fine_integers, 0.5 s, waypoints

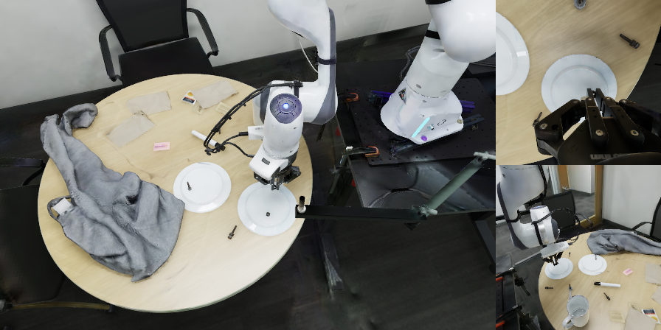R 393 87 83, 0 0 -100, -100 10 0, 12. Camera 546 524 925, -9 -53 -85, -99 16 0
39274,8695,8280,21102,-23255,21,1153

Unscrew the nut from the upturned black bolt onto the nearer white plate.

39076,12986,5784,18853,-25063,-65,6
